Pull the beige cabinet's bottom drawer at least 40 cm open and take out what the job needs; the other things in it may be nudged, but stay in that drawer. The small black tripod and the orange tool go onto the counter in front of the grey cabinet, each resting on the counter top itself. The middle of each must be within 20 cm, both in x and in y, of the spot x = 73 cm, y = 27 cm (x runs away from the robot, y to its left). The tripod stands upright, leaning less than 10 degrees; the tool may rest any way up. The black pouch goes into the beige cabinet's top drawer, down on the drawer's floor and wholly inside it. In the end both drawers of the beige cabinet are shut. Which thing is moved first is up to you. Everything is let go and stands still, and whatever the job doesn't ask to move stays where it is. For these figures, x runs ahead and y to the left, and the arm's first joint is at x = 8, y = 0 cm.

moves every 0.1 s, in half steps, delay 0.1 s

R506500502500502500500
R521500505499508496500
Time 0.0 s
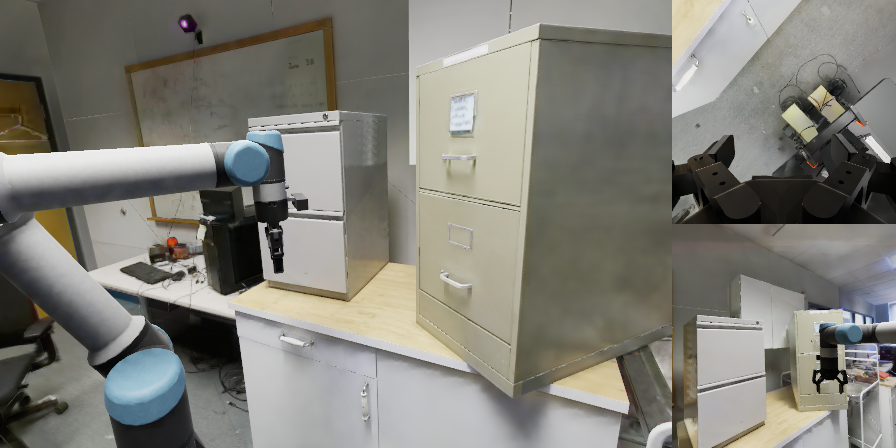C513 R458571447500600502524502403085

R545502512499518491500
R570504518498528487500
R591506524499538485500
R611508527500544481500
R626510528501552479500
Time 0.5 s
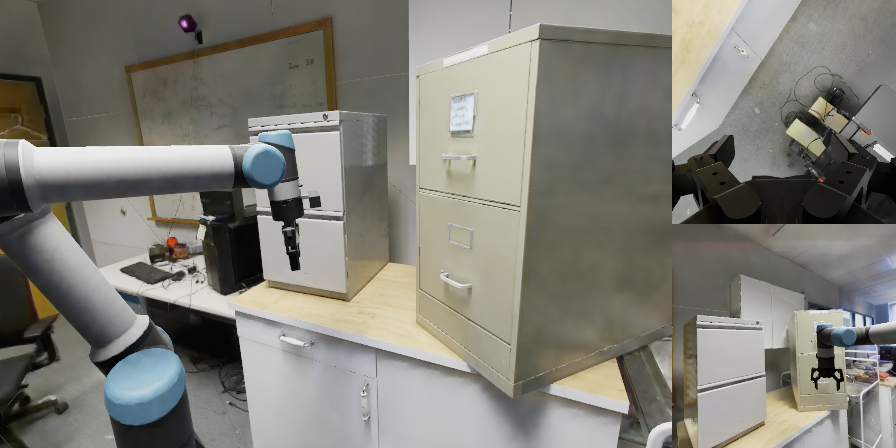C513 R474571451511599500502500400085

R638512530504556476500
R644516530507562473500
R651518528510564472500
R652522526513566471500
R651524524514566471500
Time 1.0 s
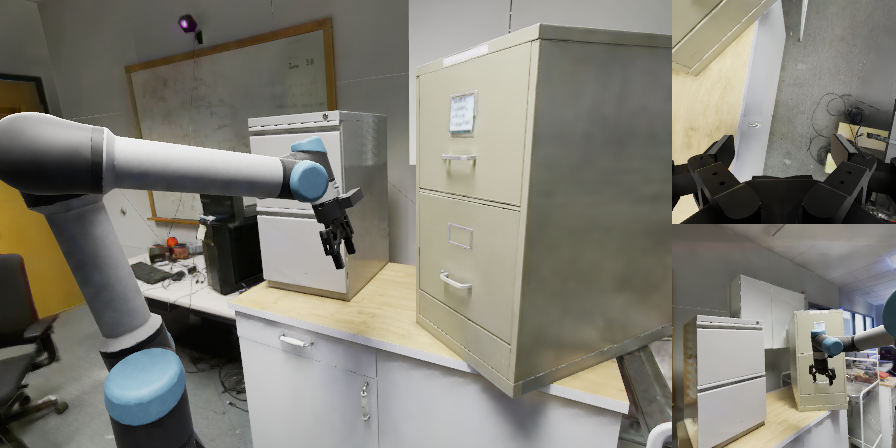C513 R508574458531595497456511411085

R643528521517564470500
R636530517517562470500
R625532513519558471500
R614530508521554471500
R598530505519548475500
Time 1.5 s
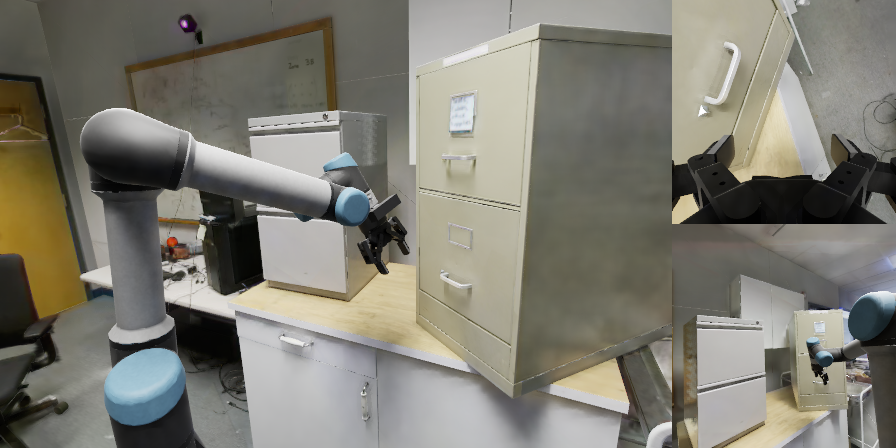C513 R538580462550586490426537443085

R583528504518542479500
R565526502515534482500
R549520500514526486500
R529514497507516492500
R514508496503508497500
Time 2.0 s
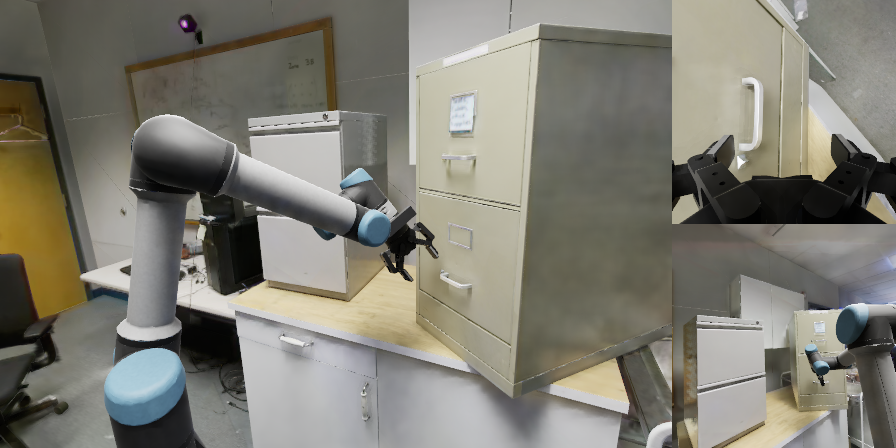C513 R552584462559580487421553468085

R503506497
R501504498
R501506498
R501506498
R499504497
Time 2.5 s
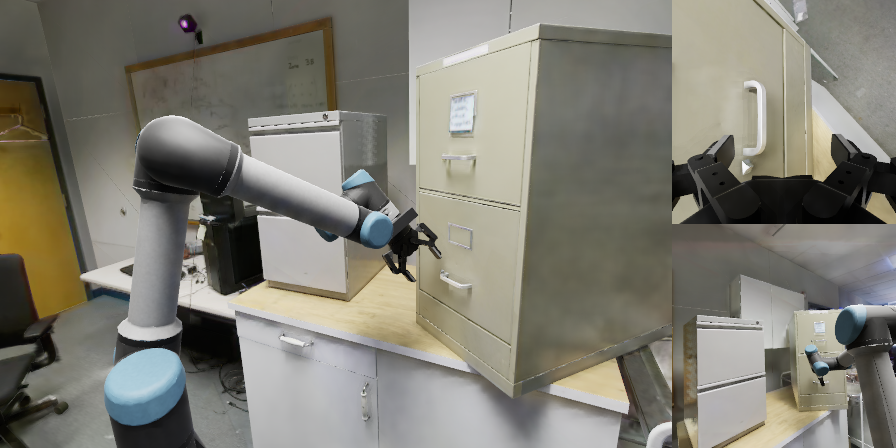C513 R552584462559579486421553469085

R498502499
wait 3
R508510496
R513518492
R519526490
R518526491
R520528492
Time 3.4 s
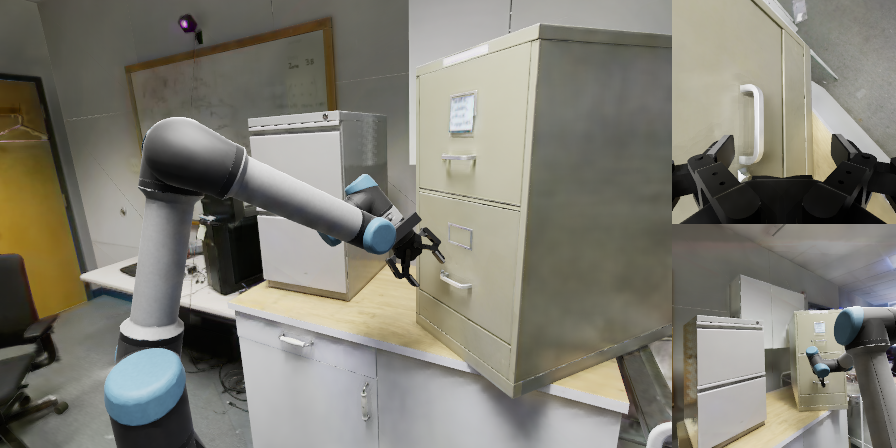C513 R555588461559579486421553469085

R520528492
R519528490
R519528490
R519528490
R518528491
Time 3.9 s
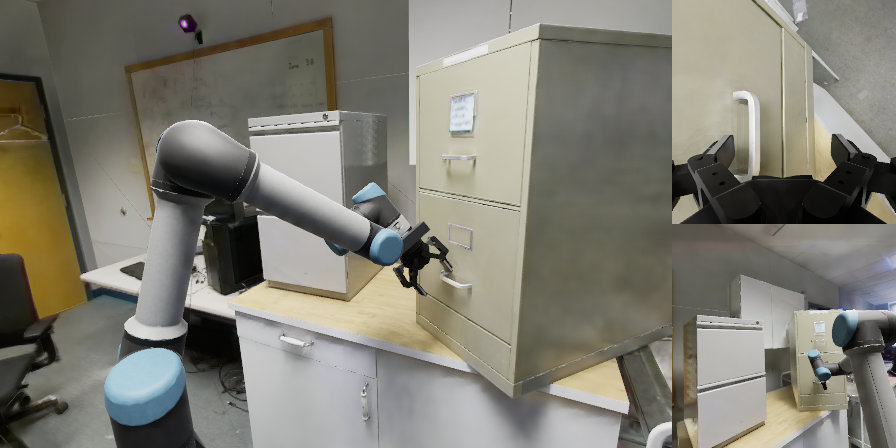C513 R560593458559579486421553469085

R513524494
R509522499
R506520502
R505520504
R504518501
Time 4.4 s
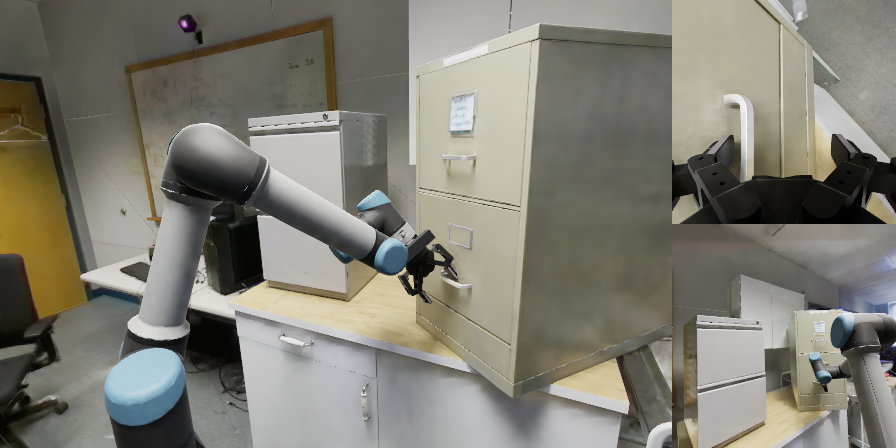C513 R562598458559579486421553469085

R504518501
R502512501
R499506502
R496502501
R492502499
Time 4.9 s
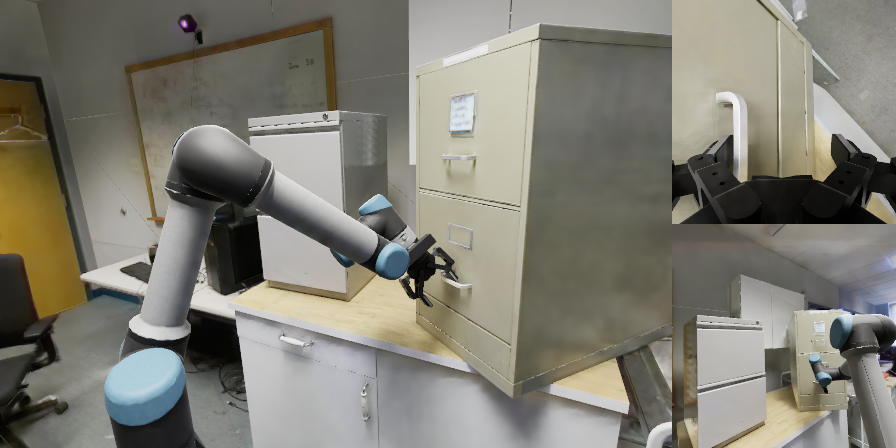C513 R562600458559579486421553469085

R489500496
R484498497
R480496495
R477496494
R472496490
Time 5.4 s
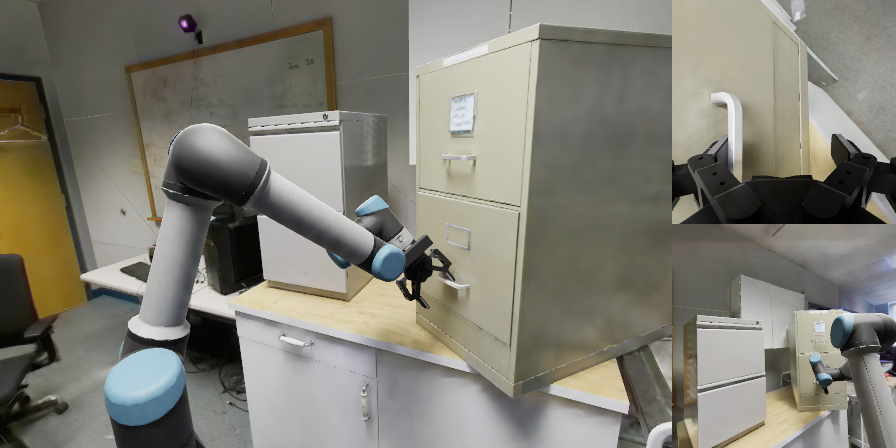C513 R559600457559580486421553469085

R467496491
R465496490
R467496491
R467498491
R465496490
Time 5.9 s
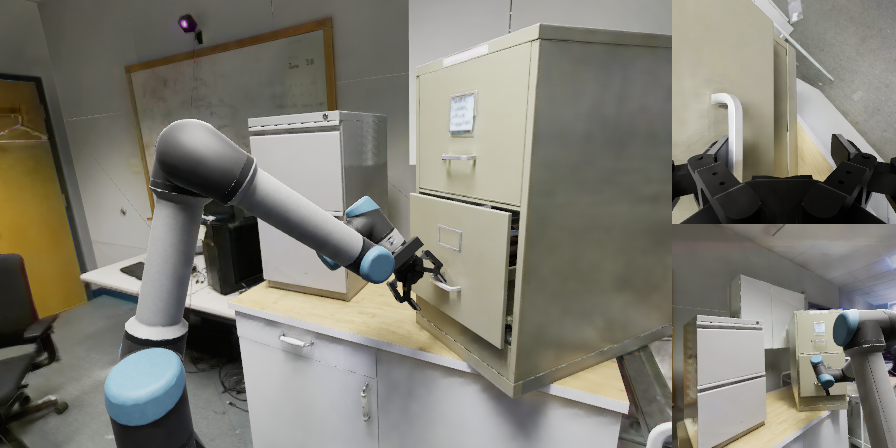C513 R552600454559580486421553469085

R465496490
R467496491
R468498489
R468498489
R465496490
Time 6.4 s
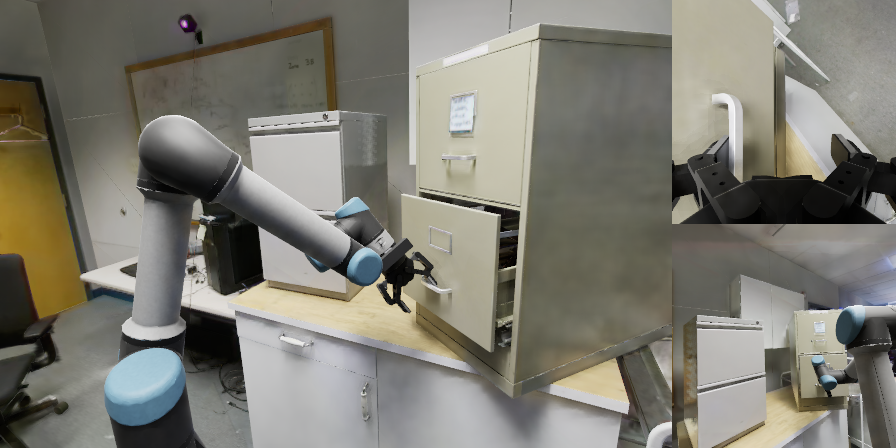C513 R546600451559580486421553469085

R465496490
R465496490
R466498488
R468498489
R468498489
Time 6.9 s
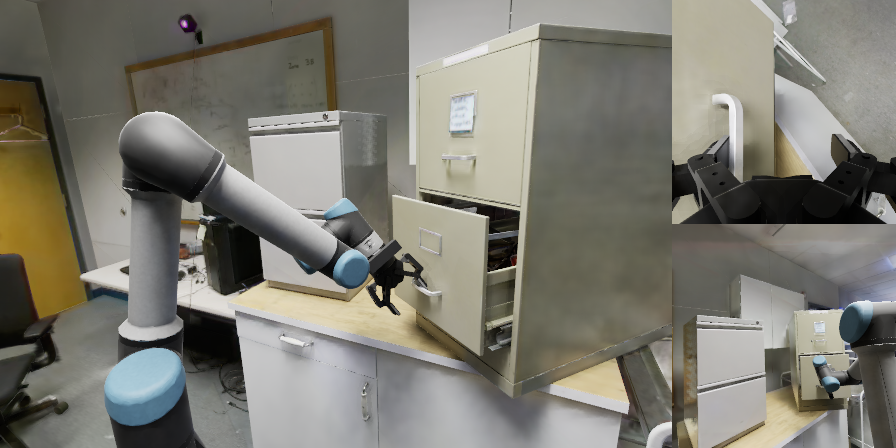C513 R539600449559580486421553469085

R467498491
R468498489
R466498488
R466498488
R465498490
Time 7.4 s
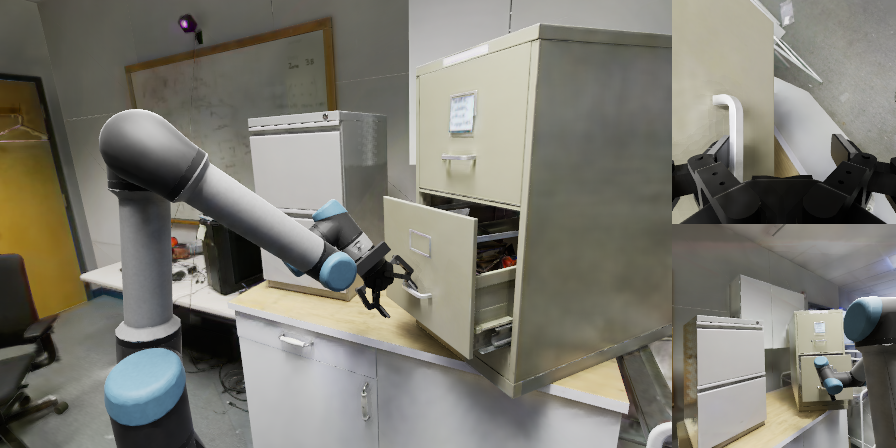C513 R533599446559580486421553469085

R465498490
R466498488
R468498489
R468498489
R467498491
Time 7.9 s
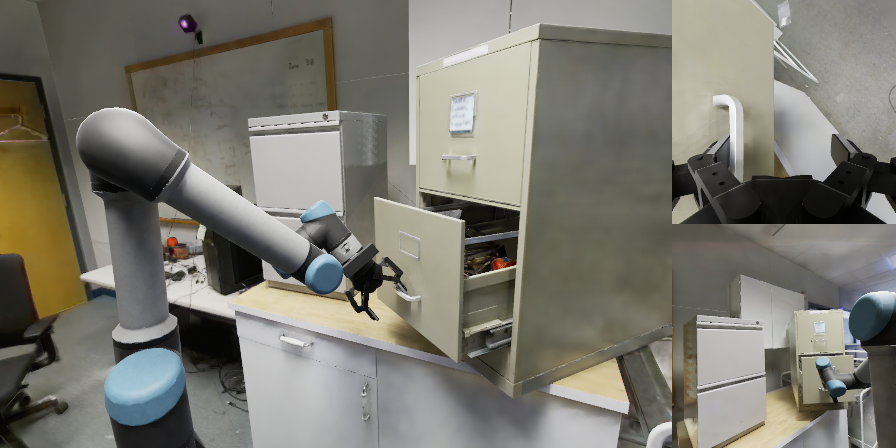C513 R525599443559580486421553469085

R465498490
R466498488
R466500488
R466500488
R466500488
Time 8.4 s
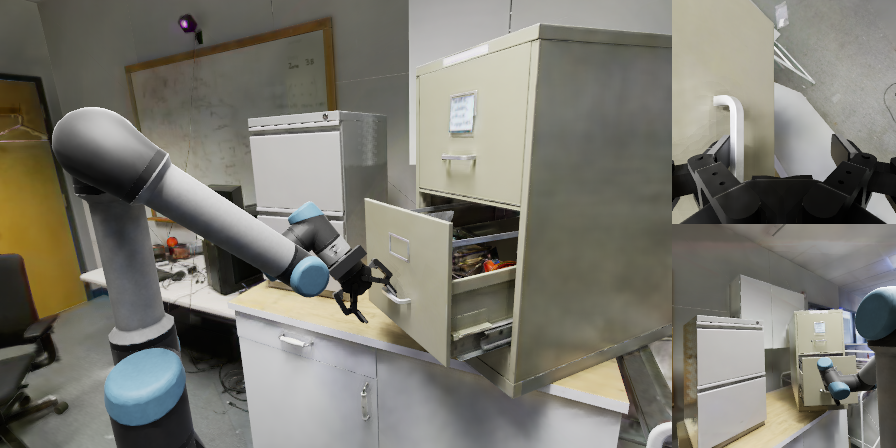C513 R518599440559579486421553469085

R468500489
R468500489
R468500489
R466500488
R466500488
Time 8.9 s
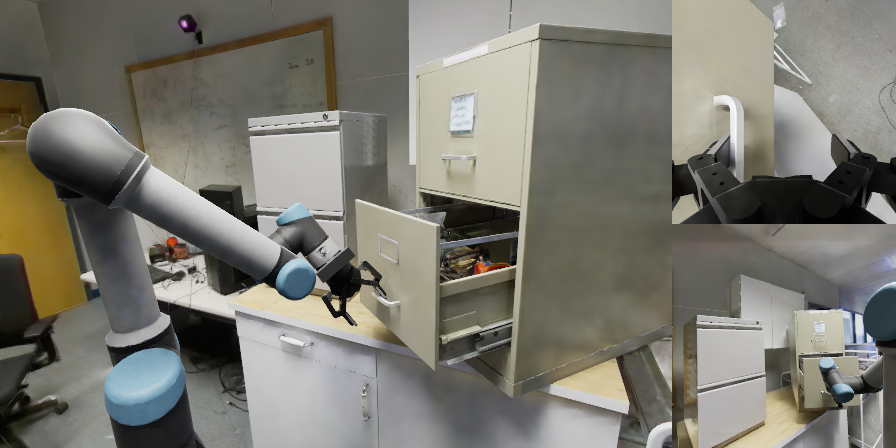C513 R512599438559580486421553469085

R464500487
R464500487
R466500488
R468500489
R468500489
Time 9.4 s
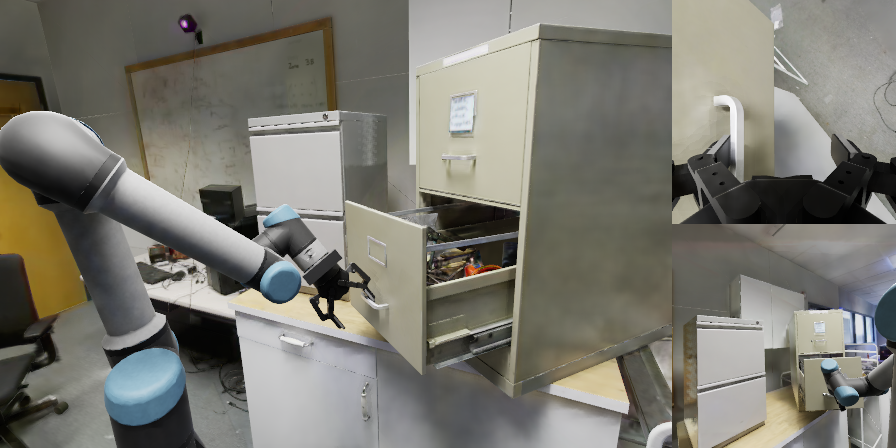C513 R505599435559580486421553469085

R466500488
R466500488
R466500488
R466500488
R466500488
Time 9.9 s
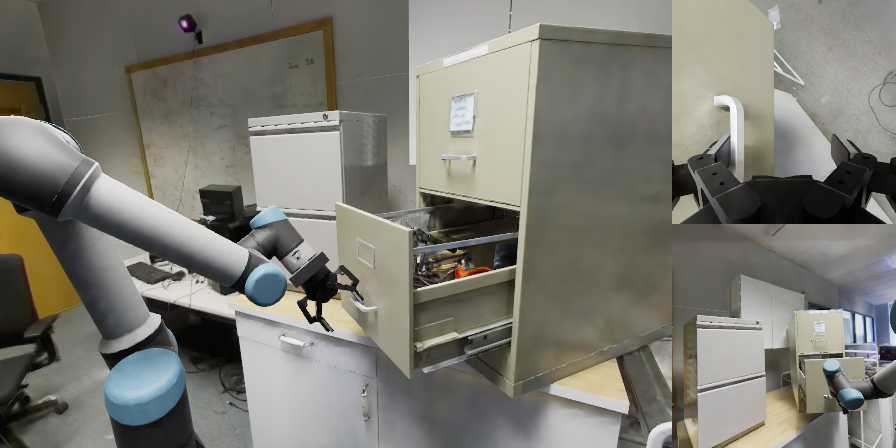C513 R498599433559580486421553469085

R466500488
R468500489
R468500489
R468500489
R466500488
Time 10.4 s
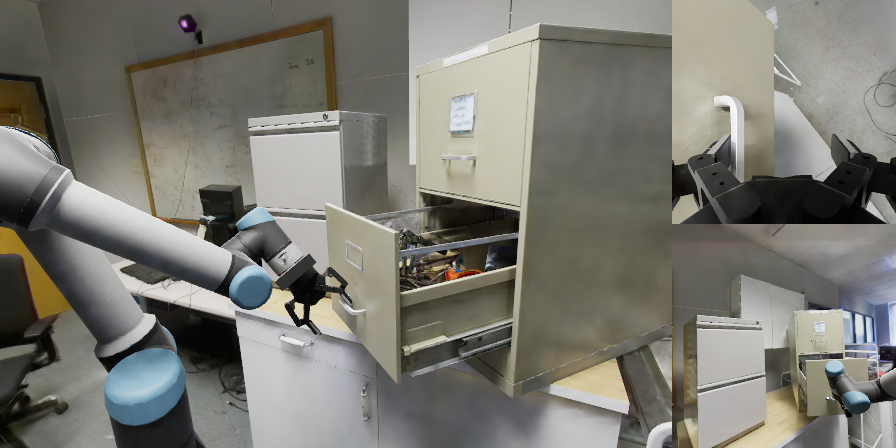C513 R491599430559580486421553469085

R466500488
R466502488
R466502488
R466502488
R468502489
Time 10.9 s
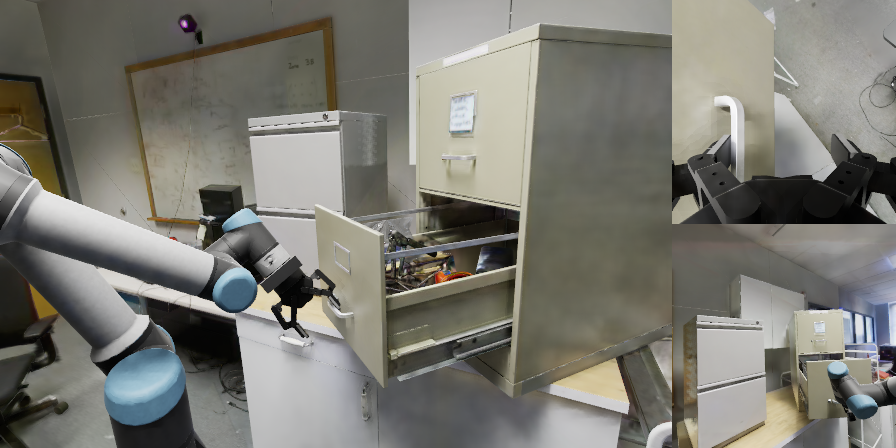C513 R485599427559579486421553469085

R468502489
R467502486
R467502486
R467502486
R466502488
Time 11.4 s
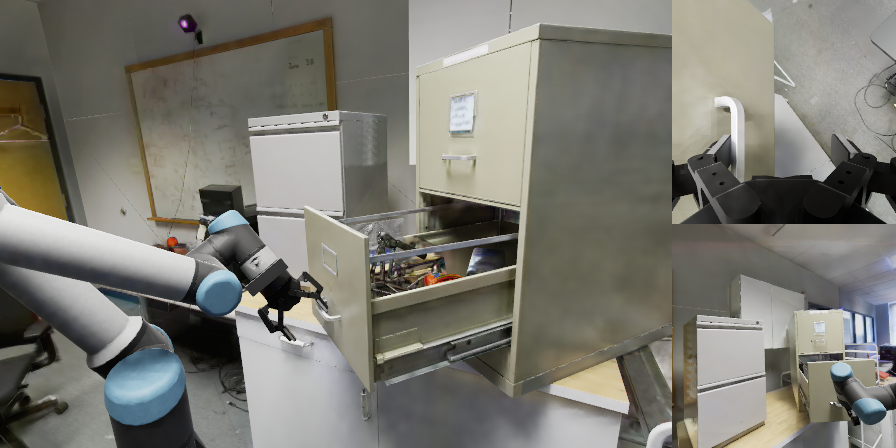C513 R477599424559579486421553469085

R466502488
R466502488
R468502489
R468502489
R468502489
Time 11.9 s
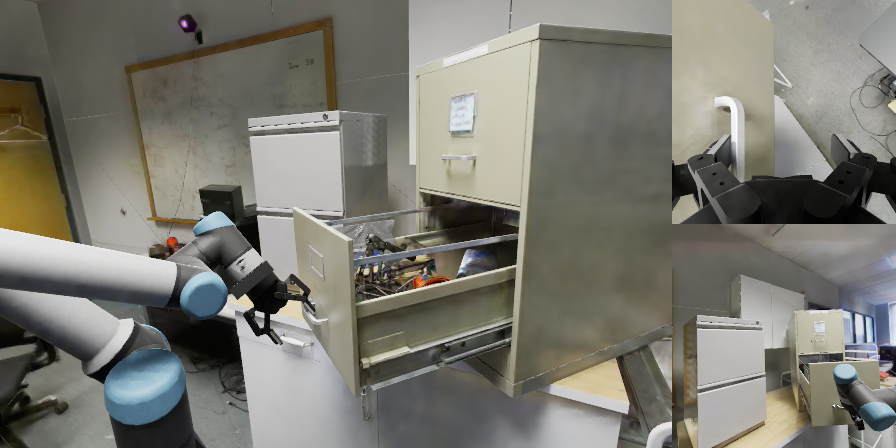C513 R470599422559579486421553469085

R466502488
R467502486
R467502486
R467502486
R466502488
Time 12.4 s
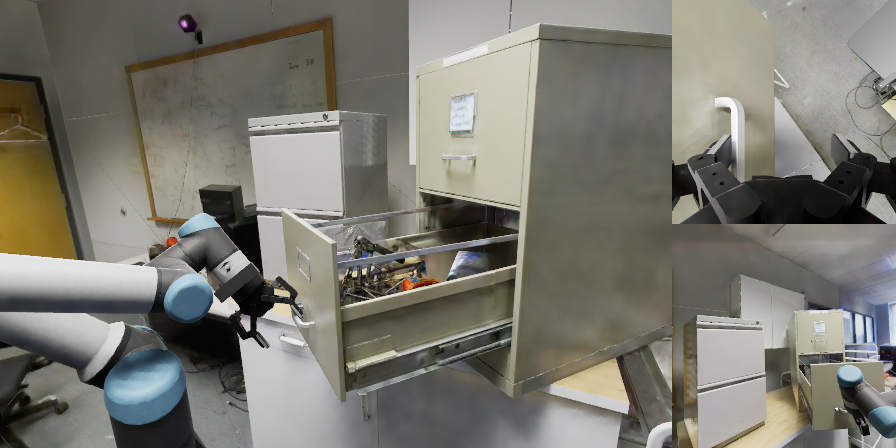C513 R463599419559579486421553469085

R468502489
R470502489
R468502489
R466502488
R467502486
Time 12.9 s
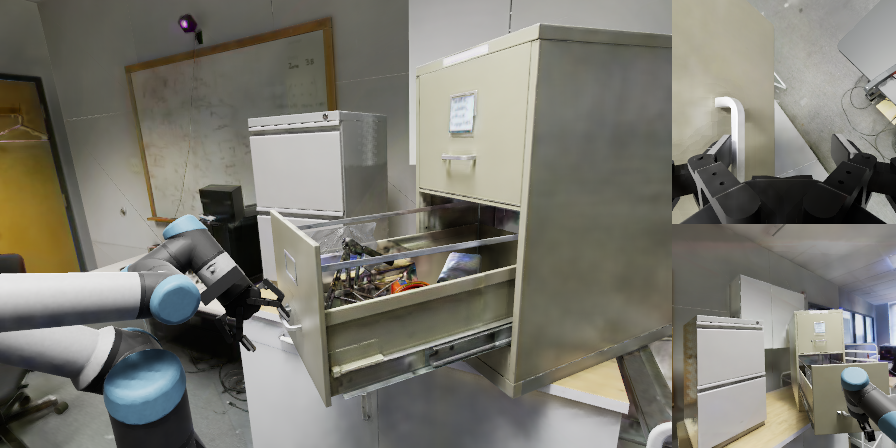C513 R457599417559579486421553469085

R469502487
R469502487
R466502488
R468502489
R472502490
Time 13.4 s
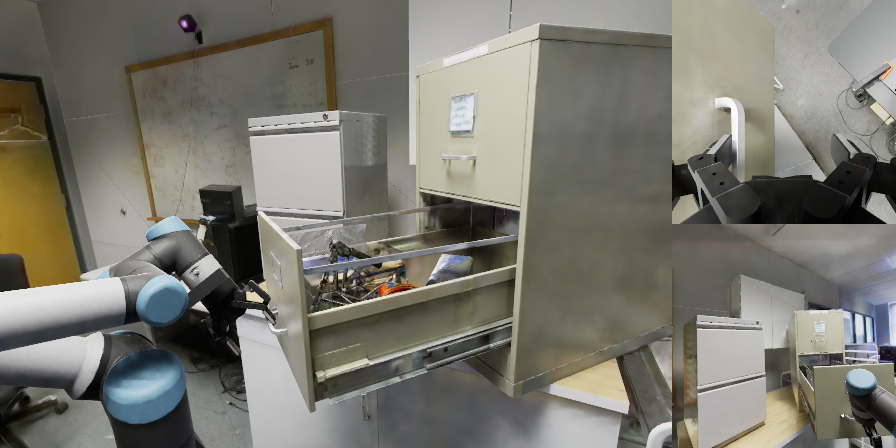C513 R450599414559579486421553469085

R477502492
R483502494
R487502495
R494500498
R502498501
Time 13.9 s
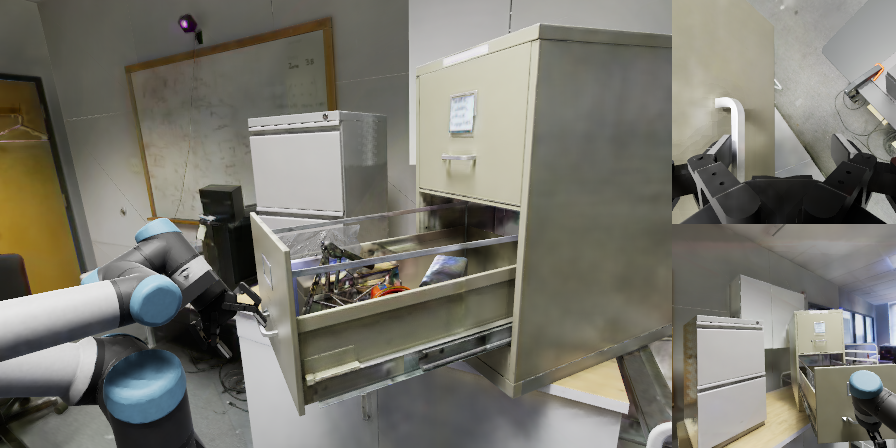C513 R446599412559579486421553469085

R504492501
R503488503
R499480502
R497476501
R487460495
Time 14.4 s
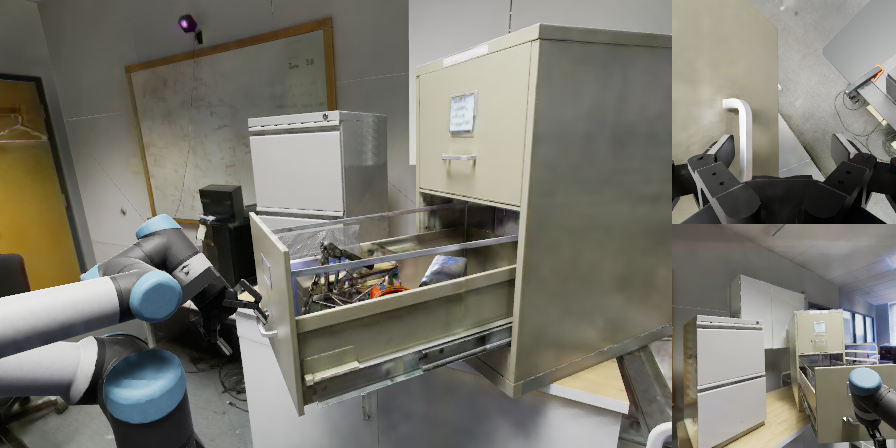C513 R447596412559580486421553469085

R479450493
R472436490
R470432489
R467408491504504501500
R469388493507508505500
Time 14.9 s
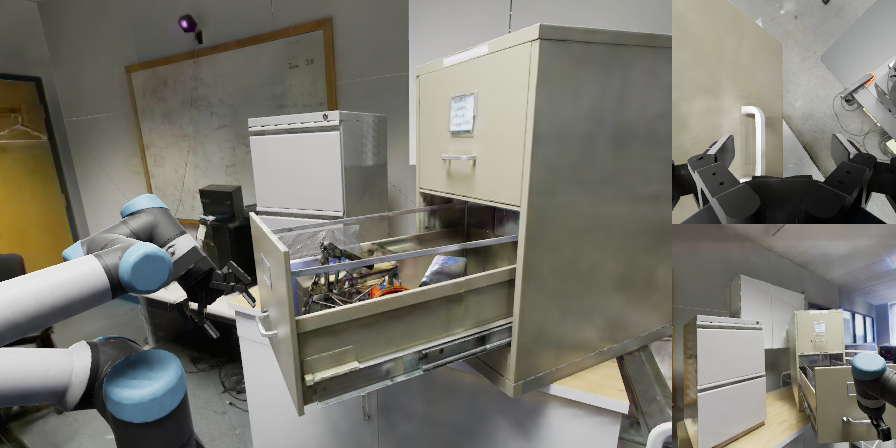C513 R441583410558580485421553469085

R483372505514520507500
R499374515519528511500
R512374521523536512500
R514376522523536512500
R520378522523536512500
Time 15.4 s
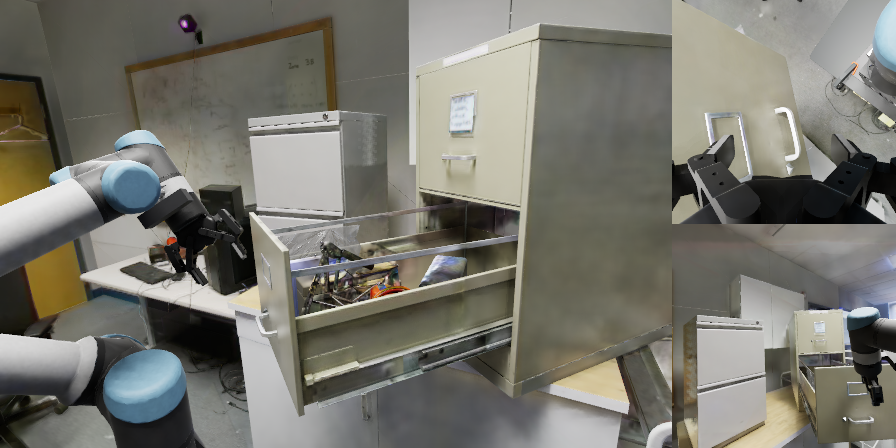C513 R440554412549586486413549495085

R524382523523536512500
R541390523523536512500
R553398523523536512500
R579412522522536514500
R592420522522536514500
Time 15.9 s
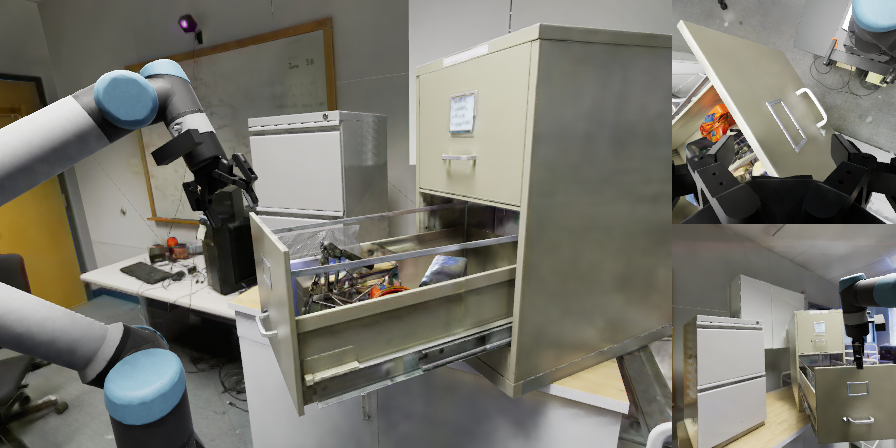C513 R450529417536593490412538528085

R605430522523534512500
R605430522521534512500
R606432523521534512500
R606432523521534512500
R609432522523534512500
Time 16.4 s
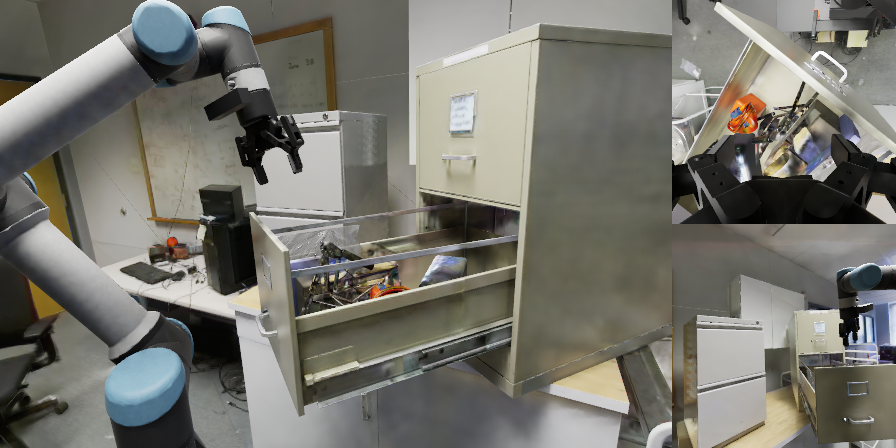C513 R474514422525597497421522557085

R607432521523534512500
R593440518519530511500
R575452516516524508500
R541474510509514505500
R518488504504506501500
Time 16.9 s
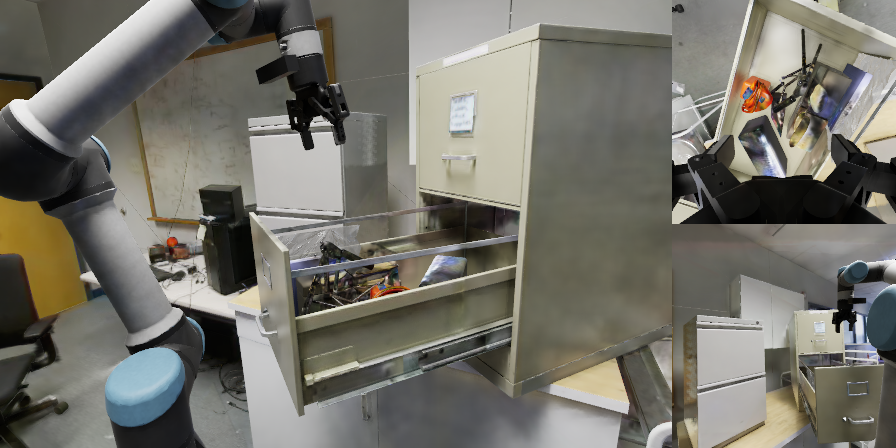C513 R493502426518598507434507574085

hold
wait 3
R501506503502502501500
R502524505502512505500
R504552508504524508500
R504578512502536511500
